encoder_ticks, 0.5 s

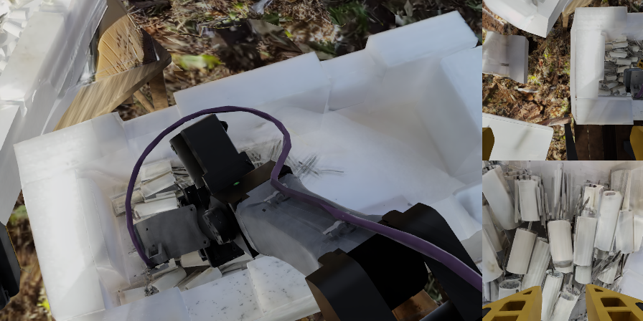R joints 14 103 53 -19 -8 -81, 353 -40 75, 31 21 -93, 94 8 33, 27. L joints 13 78 98 -83 7 11, 279 193 378, 47 -1 -88, 0 -100 2, 93. Camera 67 8 887, 40 -14 -91, -33 -94 0
2209,3225,2655,1830,1961,1124,27,2196,2933,3163,1105,2125,2169,93

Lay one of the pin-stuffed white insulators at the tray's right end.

2217,3242,2653,1845,1946,1117,27,2196,2933,3163,1105,2125,2169,93
